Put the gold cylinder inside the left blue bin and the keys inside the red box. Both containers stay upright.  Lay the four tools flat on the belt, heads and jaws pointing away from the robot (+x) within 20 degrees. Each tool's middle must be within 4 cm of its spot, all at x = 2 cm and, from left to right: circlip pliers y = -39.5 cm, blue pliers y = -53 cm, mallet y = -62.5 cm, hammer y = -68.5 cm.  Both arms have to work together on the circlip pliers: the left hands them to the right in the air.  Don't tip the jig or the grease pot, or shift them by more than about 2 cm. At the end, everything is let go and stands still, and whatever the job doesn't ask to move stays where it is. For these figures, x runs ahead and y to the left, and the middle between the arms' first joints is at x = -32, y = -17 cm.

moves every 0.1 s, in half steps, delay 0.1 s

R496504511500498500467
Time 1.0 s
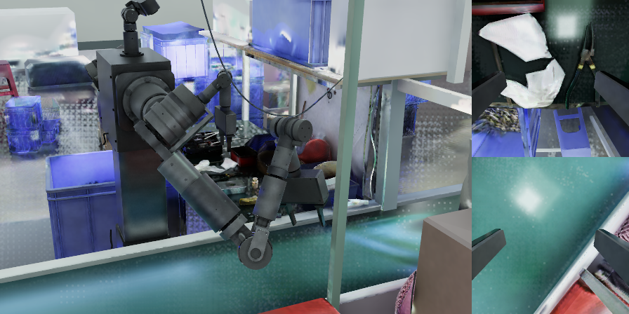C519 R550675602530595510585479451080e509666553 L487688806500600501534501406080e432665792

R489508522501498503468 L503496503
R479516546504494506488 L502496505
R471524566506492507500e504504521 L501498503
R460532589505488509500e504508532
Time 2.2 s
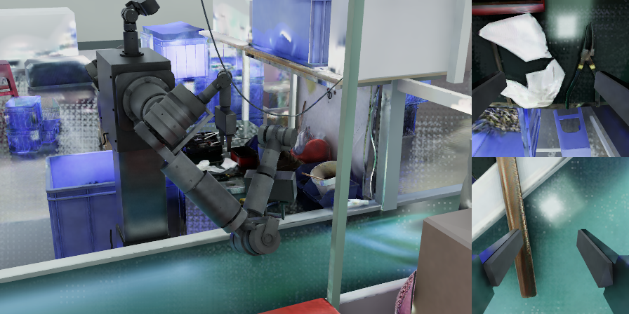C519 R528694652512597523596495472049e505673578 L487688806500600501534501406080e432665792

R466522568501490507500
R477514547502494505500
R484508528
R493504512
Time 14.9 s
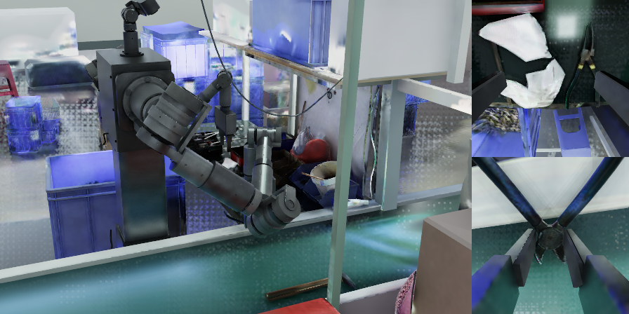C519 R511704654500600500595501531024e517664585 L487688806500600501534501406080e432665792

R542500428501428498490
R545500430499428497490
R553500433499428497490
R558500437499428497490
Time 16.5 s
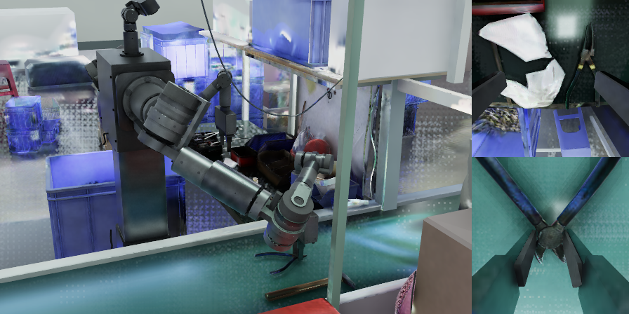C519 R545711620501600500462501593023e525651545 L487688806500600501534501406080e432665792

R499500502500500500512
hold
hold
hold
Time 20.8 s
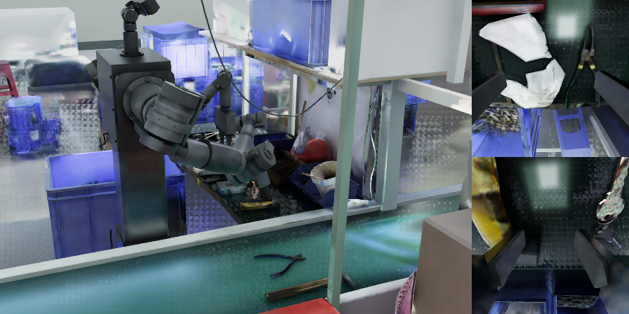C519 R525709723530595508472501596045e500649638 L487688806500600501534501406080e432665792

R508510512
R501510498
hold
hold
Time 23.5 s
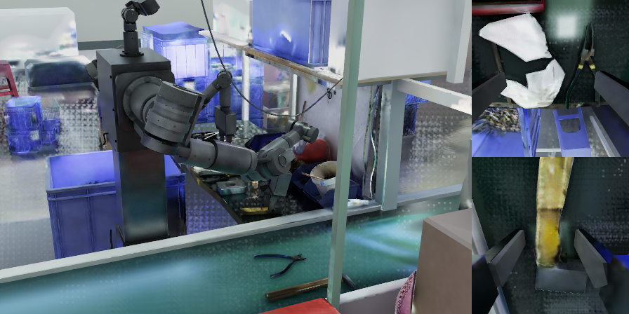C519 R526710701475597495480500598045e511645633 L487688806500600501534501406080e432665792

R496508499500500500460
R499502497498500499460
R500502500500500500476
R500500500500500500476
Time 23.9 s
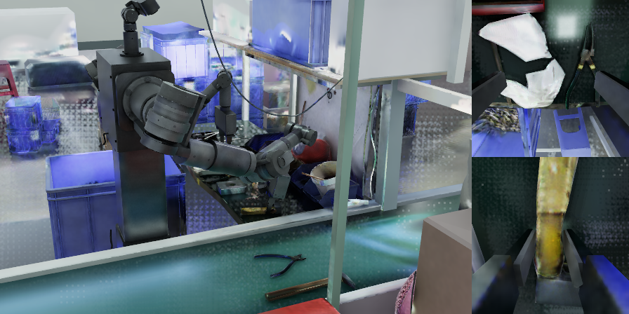C519 R525711700475597495480500598024e510646633 L487688806500600501534501406080e432665792

R501500498500502500476
R500492500
R500484500
R502468501
R502454501
R501462503
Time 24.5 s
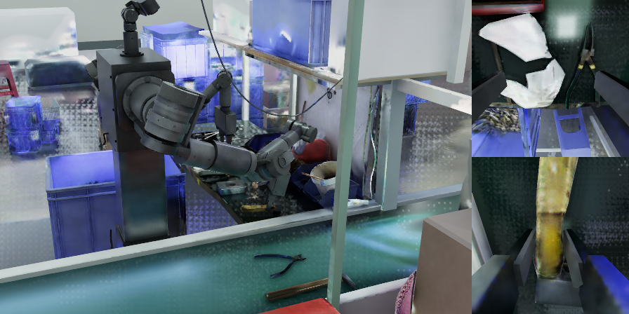C519 R525709700475597495481500598024e511645633 L487688806500600501534501406080e432665792

R501476503
R502488501
R502496501
hold
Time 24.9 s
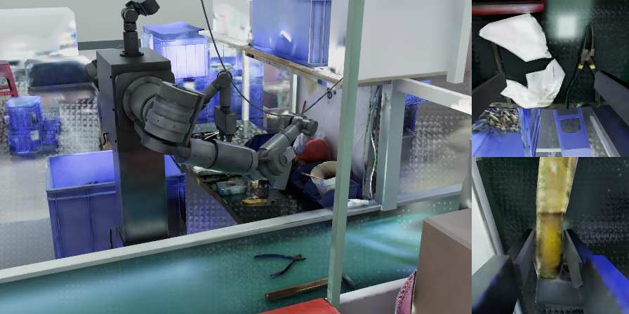C519 R526703700475597495481500598024e512644633 L487688806500600501534501406080e432665792

hold
R496500488
R493500475500498500490
R482502448
R474502425500498500490
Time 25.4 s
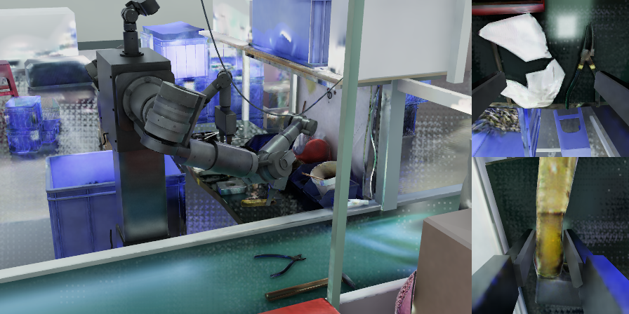C519 R524702696476597495480500598024e512647629 L487688806500600501534501406080e432665792

R467506399500496500490
R463506382500496500490
R473508375500496500490
R481508371500496500490
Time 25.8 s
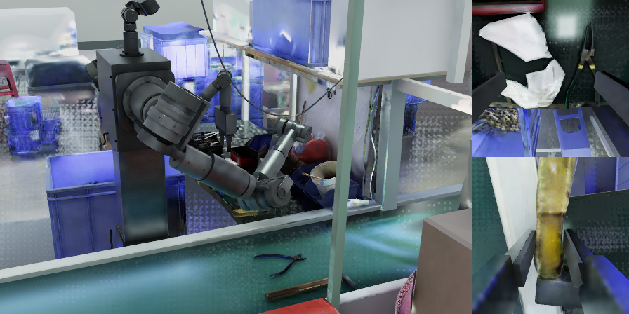C519 R518702678476597494477500597024e510660615 L487688806500600501534501406080e432665792

R495506369498496499490
R508506367498496499490
R528506371500496500490e528506376
R540504374500496500490e537490370
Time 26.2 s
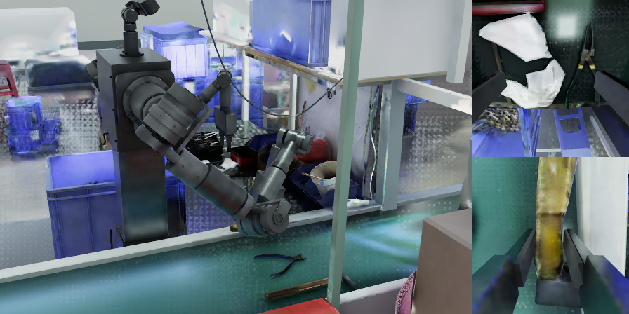C519 R516702648475597493472500596024e510668591 L487688806500600501534501406080e432665792

R560502371496496499490
R568502379496496499490
R574502385498496499490
R575500388498496499490e529456391
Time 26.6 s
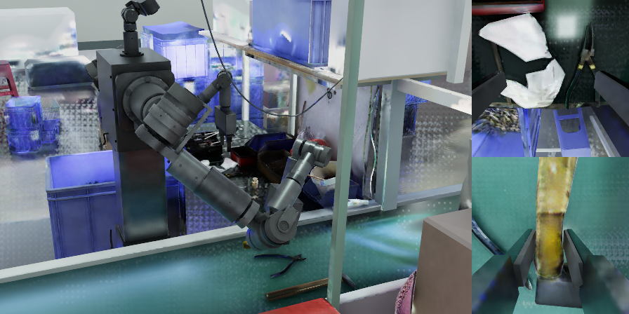C519 R527703622475596491467501594024e516665567 L487688806500600501534501406080e432665792

R572500395498498499490e528450397
R571498397498498499490
R558506415
R548514429498500499490
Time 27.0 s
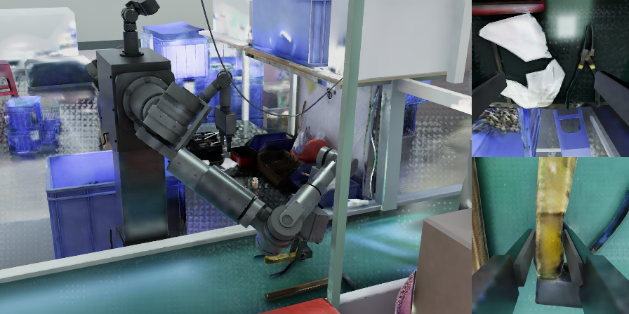C519 R542703602476596490463500593024e520657548 L487688806500600501534501406080e432665792

R529528455e506472453
R514538476e503480465
R507528483
R500518494
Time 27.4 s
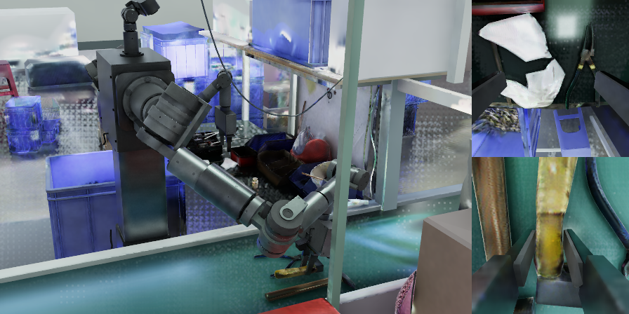C519 R547708595476597490463500593024e521653540 L487688806500600501534501406080e432665792

R498510499500498500515
R498504499500498500515e505492493
R500500500500500500508e505492493
R503498497
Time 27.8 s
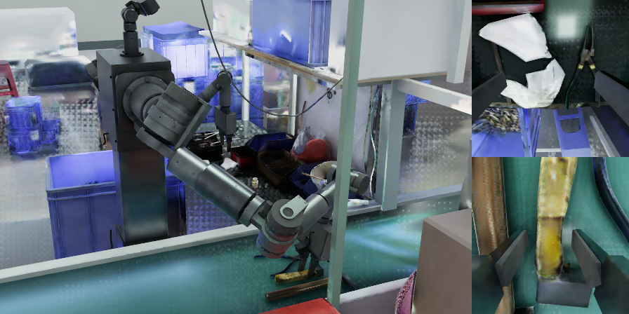C519 R547711594475596490462500592039e520652539 L487688806500600501534501406080e432665792

hold
hold
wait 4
R500492500 L506500490500500500460
R500482500 L511502478500498500460
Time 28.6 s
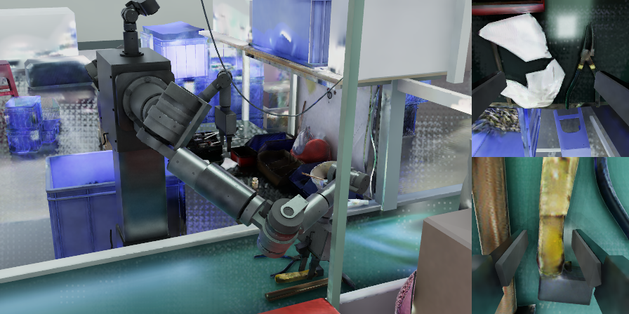C519 R547711594476596490462500593039e521652539 L487688806500600501534501406080e432665792

R500472500 L522508451500496500481
R502464501 L534510427498496499500
R502472501 L544514401497496501500
R502484501e511482494 L550516386497494501500e532500442
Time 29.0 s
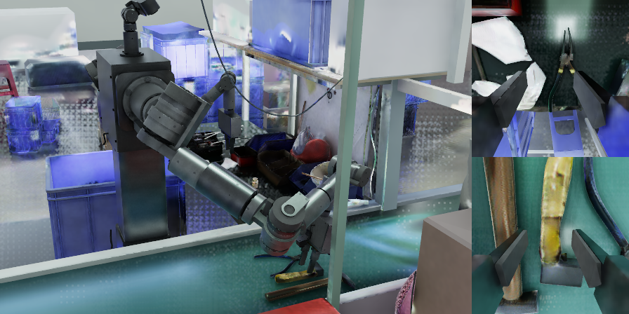C519 R547705594476596490462500593039e522650539 L493689795501600502538501407041e436666784

R502492501e510484491 L553516379498494499500e531496445
R503496497 L551516385500494500500
L550514382497496501500
L551514378497496501500
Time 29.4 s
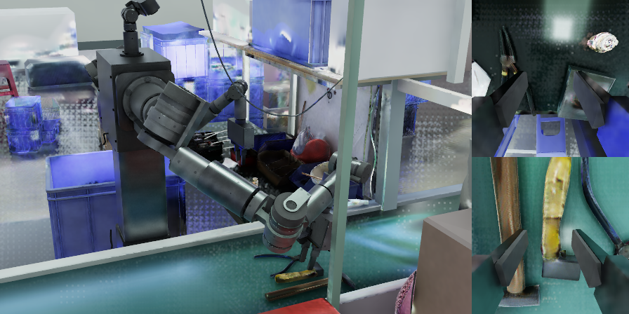C519 R547703594476596490462500593039e524648538 L504692770500600501544501410041e443665772

L551516383498496499500e534478464
L547516388497496501500e533474477
L537516418
L532518431
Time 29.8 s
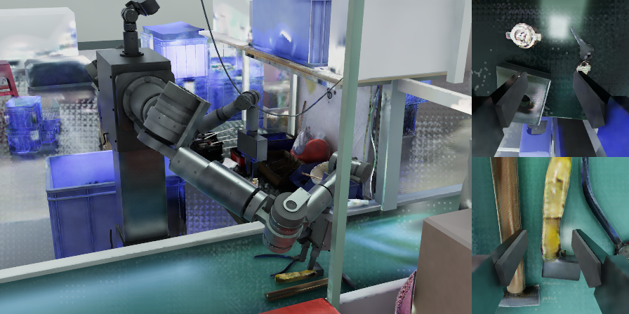C519 R547703594476596490462500593039e524648538 L514697747499600499548500412041e449661762

L521514452e517484505
L509510471500498500500e514486525
L505504498
hold
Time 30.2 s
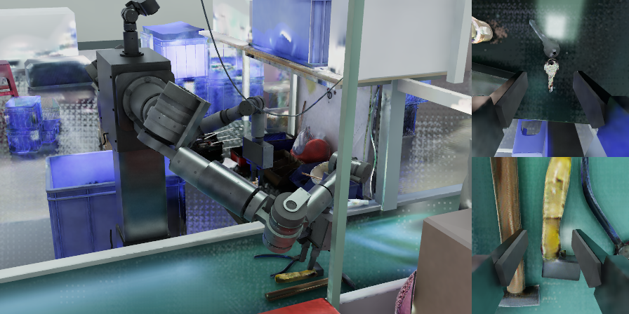C519 R547703594476596490462500593039e524648538 L518699737500600499548499412041e452659761

hold
hold
L502510501
L504520501
L503534503e498498532
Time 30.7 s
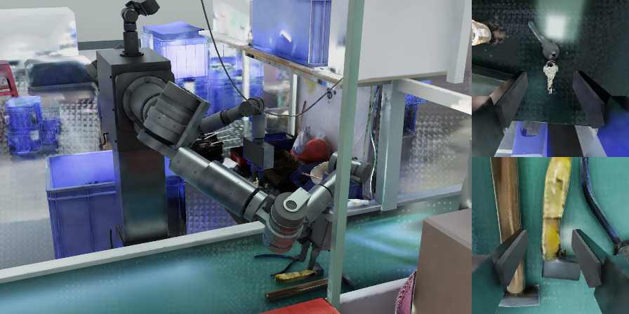C519 R547703594476596490462500593039e524648538 L519700737500600499548499412041e452658761

L505546504502502501500e499498540
L502544512
L500536506
L497530501
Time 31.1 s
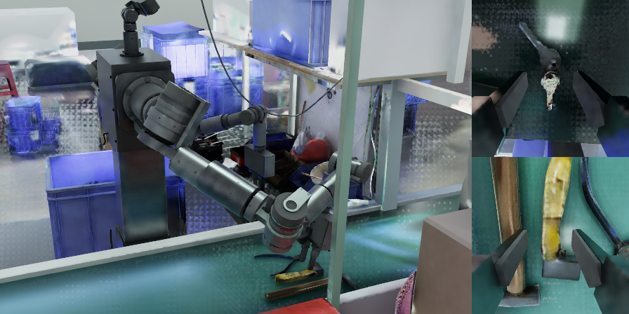C519 R547703594476596490462500593039e524648538 L520708737500600499547499412041e452659767

L497526501e500496526
L498516499e503492529
L501508509
L501504503500500500460
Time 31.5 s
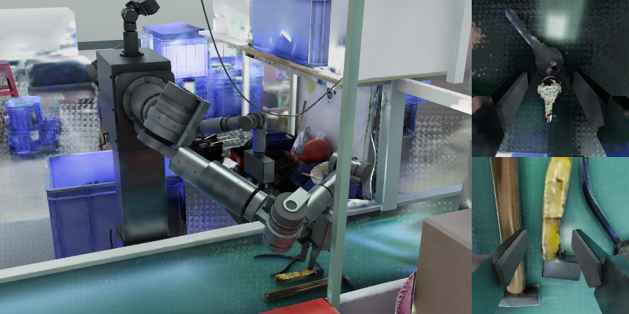C519 R547703594476596490462500593039e524648538 L520713736500600499548499412041e451659770

L499502502500500500460
L499502508500500500481
L499500504500500500482
L499500502500500500482
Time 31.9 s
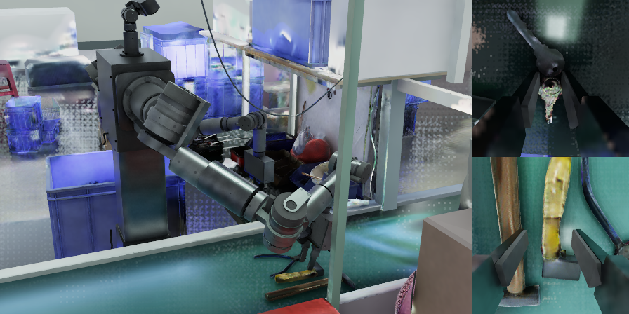C519 R547703594476596490462500593039e524648538 L520713737500600499547499412019e451658770

L499500502500500500482
L500488500
L500476500
L502456501
L503438499e524472516
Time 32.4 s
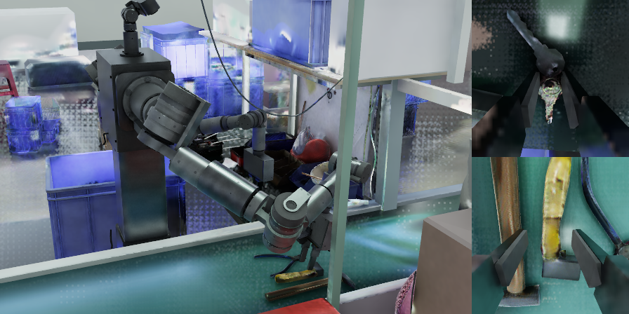C519 R547703594476596490462500593039e524648538 L519710738499600500547500412019e452658771

L503448497e522472520
L505464504
L503484503
L502496501
